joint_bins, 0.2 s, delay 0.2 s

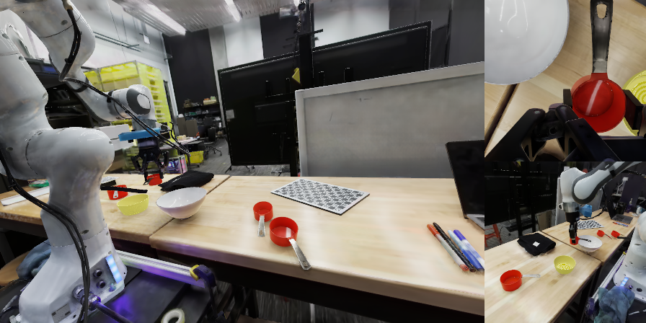R joints 11 -22 4 -155 -3 123 -10, 325 74 133, -17 -10 -98, -44 90 -2, 53. Camera -275 -558 339, 90 38 -23, 36 -92 -13

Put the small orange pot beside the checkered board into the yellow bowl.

133 137 135 134 132 127 138 39
